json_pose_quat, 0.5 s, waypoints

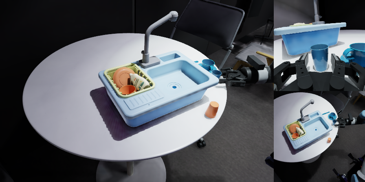R 612 -222 27, 60 80 -6, 79 -60 -10, 50. Camera 314 459 507, 60 -46 -65, -61 -79 1
{"arm": {"position": [0.612, -0.222, 0.027], "rotation": [0.336, -0.667, -0.294, -0.596], "gripper": 0.050}}

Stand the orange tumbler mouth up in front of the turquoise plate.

{"arm": {"position": [0.591, -0.252, 0.067], "rotation": [0.336, -0.645, -0.323, -0.606], "gripper": 0.056}}
